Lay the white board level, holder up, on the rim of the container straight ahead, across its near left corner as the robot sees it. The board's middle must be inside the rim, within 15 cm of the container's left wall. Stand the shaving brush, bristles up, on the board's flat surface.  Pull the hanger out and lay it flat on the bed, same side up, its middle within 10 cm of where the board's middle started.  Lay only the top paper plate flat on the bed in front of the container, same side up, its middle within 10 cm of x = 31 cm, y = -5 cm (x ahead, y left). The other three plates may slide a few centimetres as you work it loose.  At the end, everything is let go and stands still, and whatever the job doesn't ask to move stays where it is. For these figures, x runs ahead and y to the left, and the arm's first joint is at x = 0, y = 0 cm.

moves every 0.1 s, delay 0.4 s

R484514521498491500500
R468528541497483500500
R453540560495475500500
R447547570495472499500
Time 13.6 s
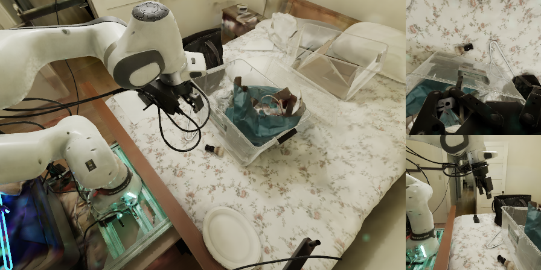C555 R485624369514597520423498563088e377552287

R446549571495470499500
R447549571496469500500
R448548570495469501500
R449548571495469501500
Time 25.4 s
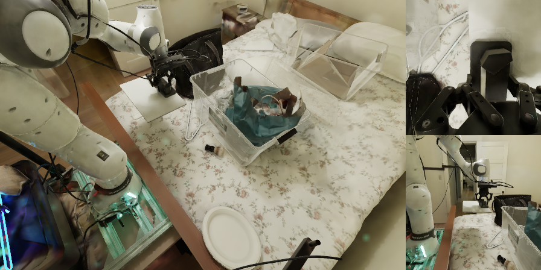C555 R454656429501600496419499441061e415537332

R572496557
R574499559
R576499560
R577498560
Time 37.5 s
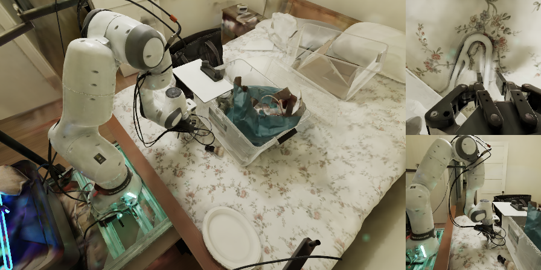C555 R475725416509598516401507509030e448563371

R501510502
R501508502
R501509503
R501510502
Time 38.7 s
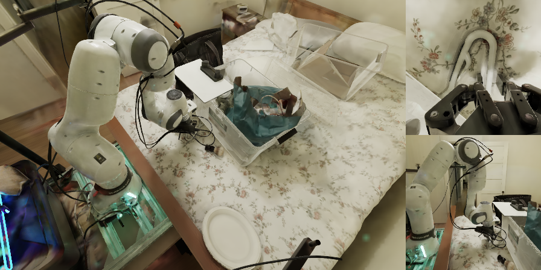C555 R476728418510598517401508509030e449567373

R499500499500500500473
R499500499500500500483
R500500499500500500490
R500500499500500500490
R500500499500500500490
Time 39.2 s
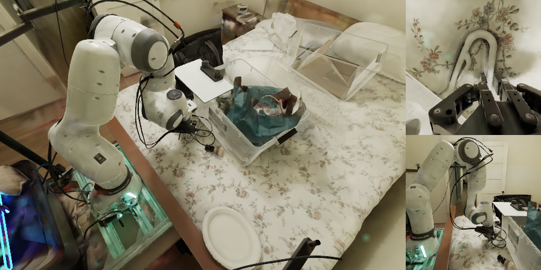C555 R476728418510598517401508509014e449567373

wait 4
R491497491
R482495482498500500490
R470492469497500500490
R459490456494500501490
R449488446492501502490
R445487440491501502490
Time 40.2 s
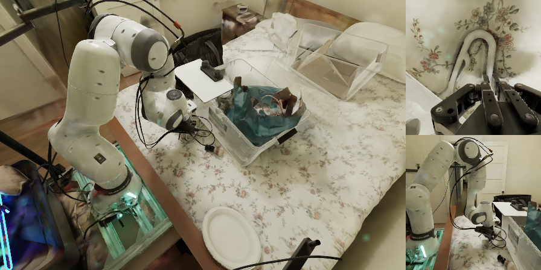C555 R476728418510598517401508509011e449566373

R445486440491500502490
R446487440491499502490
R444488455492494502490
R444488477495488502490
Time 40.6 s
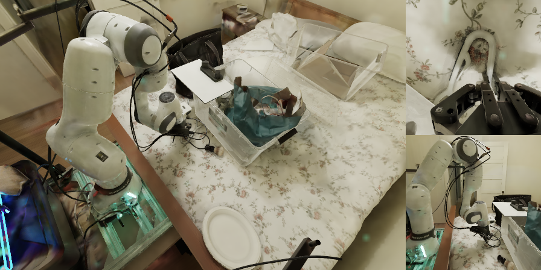C555 R468726411511598516401509509011e444564374

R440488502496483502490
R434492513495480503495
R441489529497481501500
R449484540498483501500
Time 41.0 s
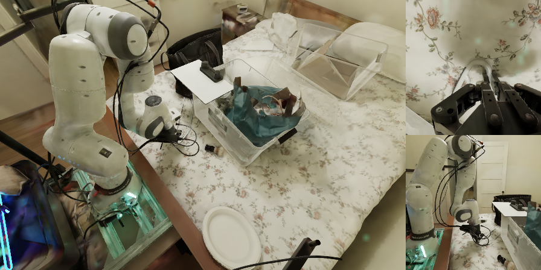C555 R456723397511599510401510508008e435559373

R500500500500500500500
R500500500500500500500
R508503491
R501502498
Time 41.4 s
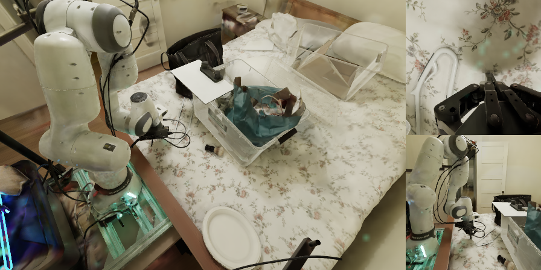C555 R438721401508599510401509488000e425556373

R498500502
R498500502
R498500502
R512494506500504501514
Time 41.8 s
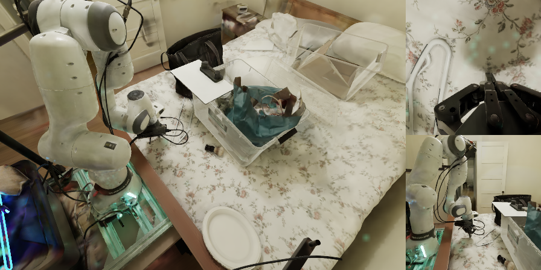C555 R437721402508599510401509487000e422555373

R525488510499509502510
R525488510499509503507
R529484510499510504508
R527482510498510504508
R525482509498509504510
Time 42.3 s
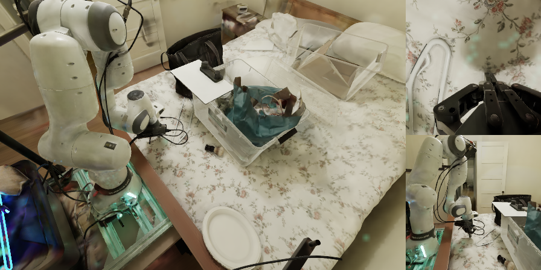C555 R437721403508599510401509489007e423555373

R517485507498506503500
R514486506498506503510
R511488504498505503510
R511489503498505503508
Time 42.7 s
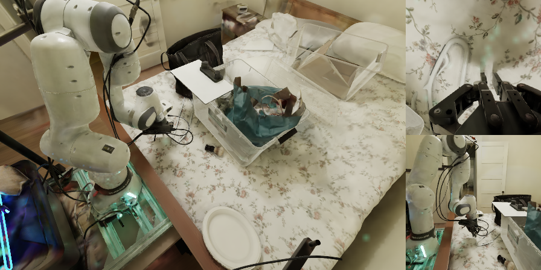C555 R446718406507599509400507499019e427553369

R511489503498505503500
R509490503498505503500
R508490503498505503500
R507490503498505503500
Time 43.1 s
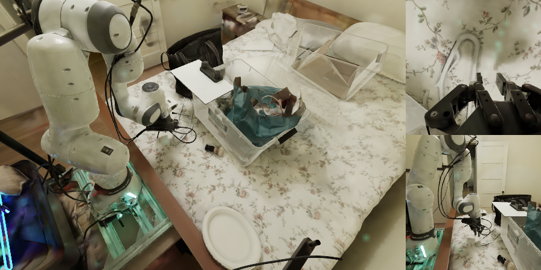C555 R451715408506599509400506505030e429551366

R507490503498505503500
R505491502498505503500
R502492502499504503500
R500494501499503502500
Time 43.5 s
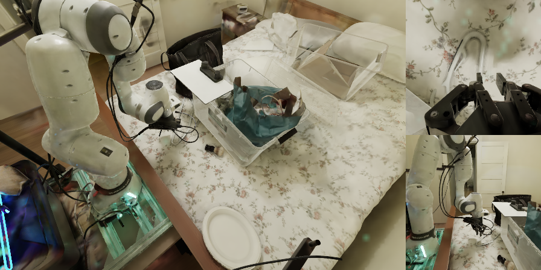C555 R455714408506600508400505508030e430550364

R499494500499502502500
R498495500499502502500
R498495500499502502500
R499495500
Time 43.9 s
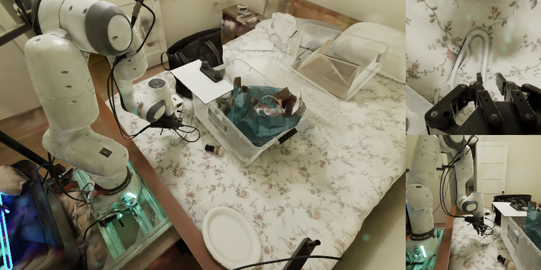C555 R456713409505600508401504511030e431550363

R500495500
R500497500
hold
hold
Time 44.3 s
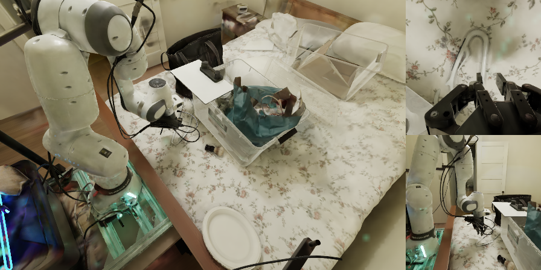C555 R456713409504600507401503511030e431550362

hold
hold
hold
hold
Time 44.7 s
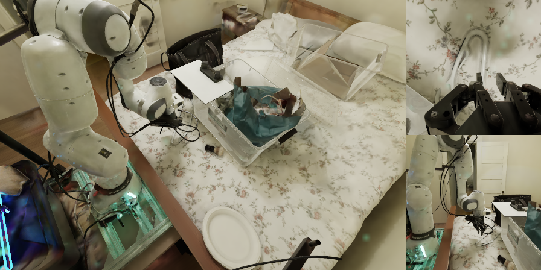C555 R456711409503600507401502512030e431549361

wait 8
R501504501
R501506501
R501506502
R502508503
R503509505501501499500
R504508506
R504509506
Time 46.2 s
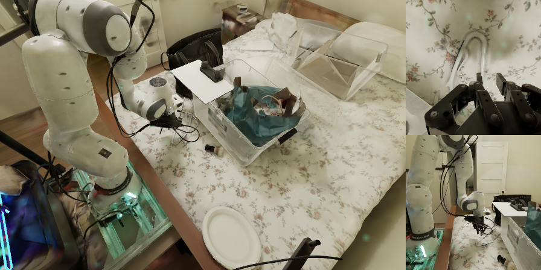C555 R456712408503600506401502512030e431549361

R504510507
R504508507
R504509507
R504509507
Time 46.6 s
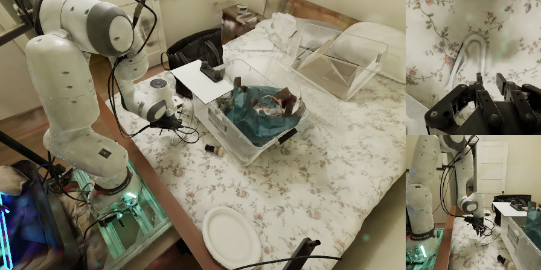C555 R455714407502600505401502513030e432550363

R504508507
R504509506
R503510506502501499500
R503508506
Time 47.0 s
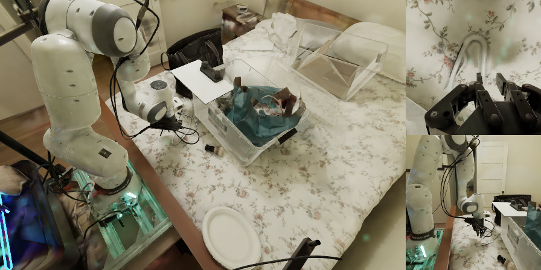C555 R456716407503600505401502513030e433552365

R503509507
R504509507
R504508507
R504509507
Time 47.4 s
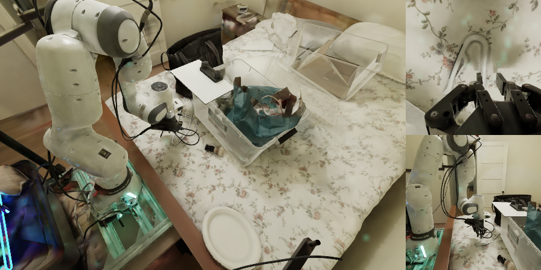C555 R456718407503600505401502513030e434553367

R504510507
R503508507
R503509506
R503510506
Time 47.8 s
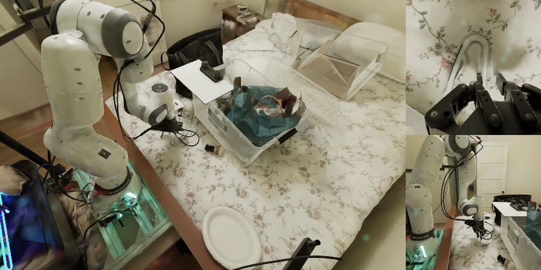C555 R456721408503600505401502514030e435555369

R503508506
R504509507
R504510507
R504508507
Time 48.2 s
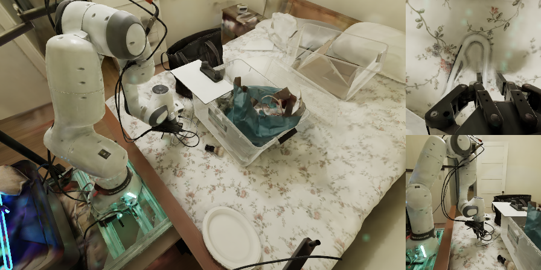C555 R456723408503600505401502514030e436557370

R500500500500500500500
hold
hold
hold
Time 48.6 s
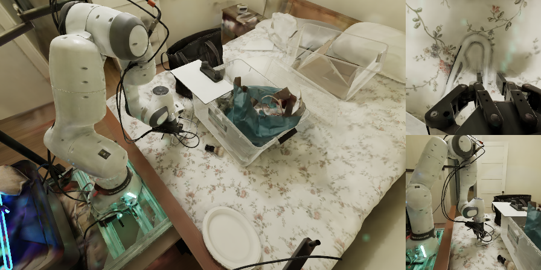C555 R456724408503600505401502514030e437558372

R500500500500500500470
R500500500500500500470
R500500500500500500473
R500500500500500500483
R499500500500500500489
R499500500500499500490
R499500500500499500490
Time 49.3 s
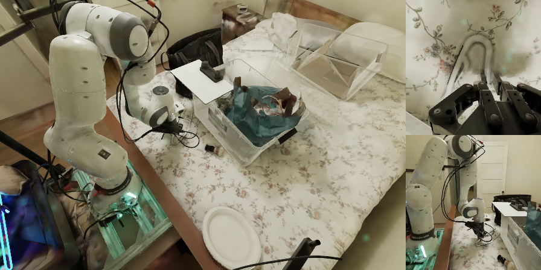C555 R456724408503600505401502514015e437558372

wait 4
R492498492
R485496485
R476494474499498500490
R468493463498497500490
R460492460497493501490
R455492460497490501490
R449490476497483501490
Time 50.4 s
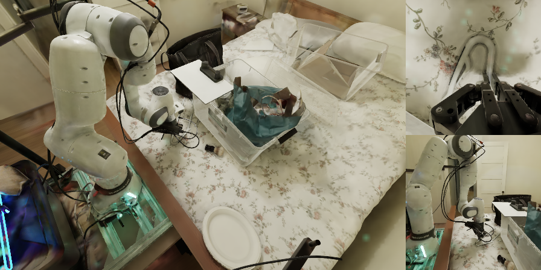C555 R456724407503600505401502514011e437558371

R500500500500500500490
R500500500500500500490
R509502502
R508502502
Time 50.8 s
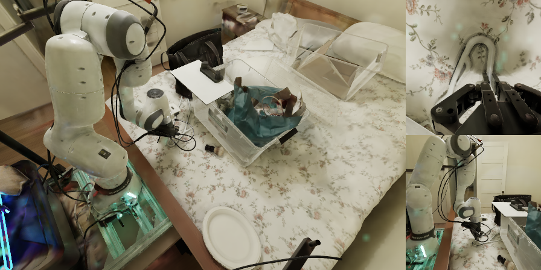C555 R451723403503600506401503512011e435557370

R508501503
R508501503
R504498498499501500490
R501494493498501500490
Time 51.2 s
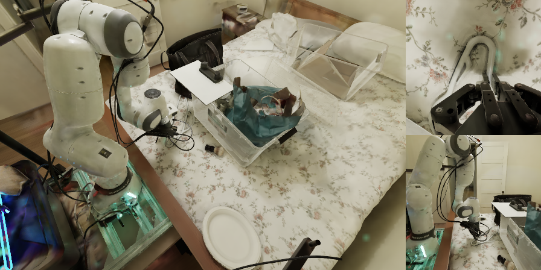C555 R449723403503600506401503510011e434556370

R496492486496500501490
R490490480495500501490
R480487481494494501490
R470486483494488501490
R458484497495482501490
R451482509497477501490
R450481522498474501490
R453480532500472500490
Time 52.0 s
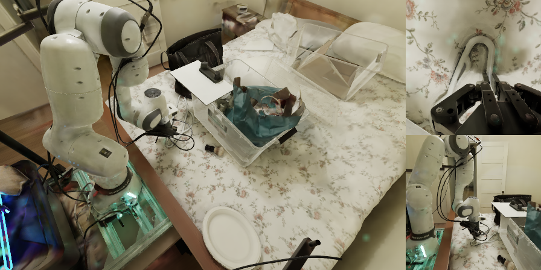C555 R448722401503600504400502509011e432555369

R460481538501470500490
R469483540502470500490
R476487538502468500490
R480490536502466500490
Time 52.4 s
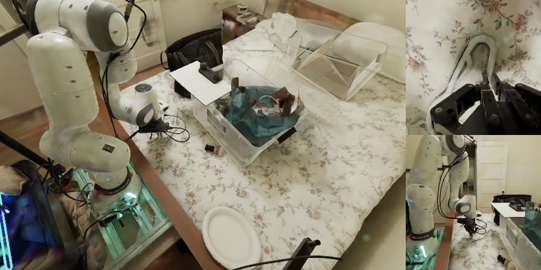C555 R436719405501600501400501491012e425552368

R480493533502465500490
R480496532502465500490
R484505527501470501490
R489513523501475501490
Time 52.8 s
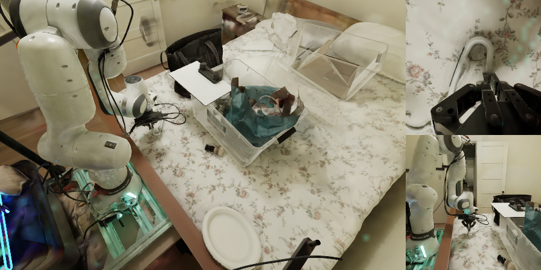C555 R424716415500600503408501460010e419551368

R496525516500484500490
R500534511500491500490
R501528509501495500490
R503519509502497500490
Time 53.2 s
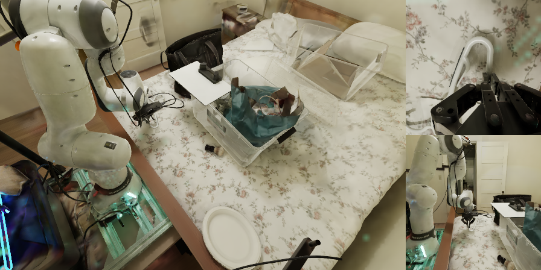C555 R417714423498600505426502432010e419552369

R504511508502498499490
R500500500500500500490
hold
hold
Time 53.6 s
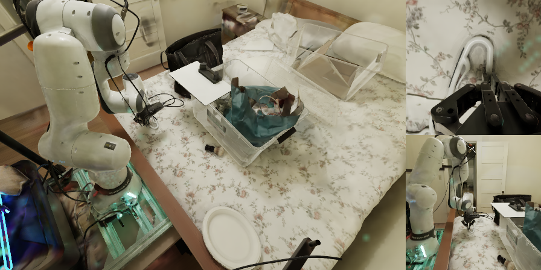C555 R416721425496600503433500426010e421557375

hold
R500500500500500500524
R500500500500500500524
R500500500500500500523
R500500500500500500515
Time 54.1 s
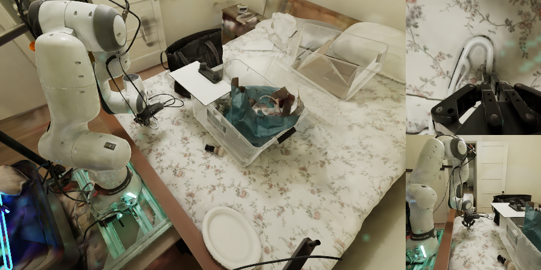C555 R416722425496600503433500426010e421557376

R500500500500500500506
hold
hold
hold
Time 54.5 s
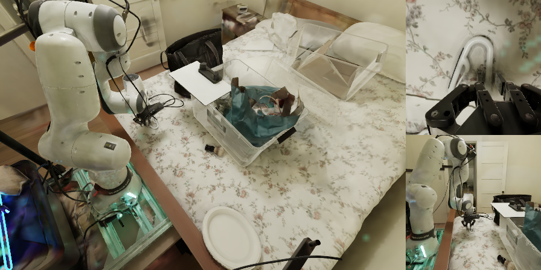C555 R416722425496600503433500426031e421558376

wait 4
R503482498500502500500
R506463497501503500500
R522454490504513499500
R538448482508523498500
R552452471510534498500
R559457466513540498500
